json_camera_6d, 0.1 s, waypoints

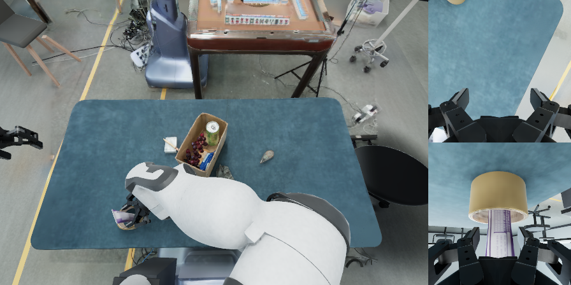R -327 276 728, -76 56 33, 44 82 -36, 53. L -583 26 590, 0 40 92, -93 34 -15, 85. Camera 862, 0 -40 -91
{"right": {"position": [-0.327, 0.276, 0.728], "rotation": [0.473, 0.134, 0.871, 0.439, 0.821, -0.365], "gripper": 0.053}, "left": {"position": [-0.583, 0.026, 0.590], "rotation": [0.373, 0.849, -0.375, -0.928, 0.341, -0.149], "gripper": 0.085}}

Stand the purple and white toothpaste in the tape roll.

{"right": {"position": [-0.318, 0.274, 0.728], "rotation": [0.470, 0.133, 0.872, 0.441, 0.821, -0.363], "gripper": 0.075}, "left": {"position": [-0.583, 0.026, 0.589], "rotation": [0.369, 0.851, -0.374, -0.929, 0.338, -0.148], "gripper": 0.085}}
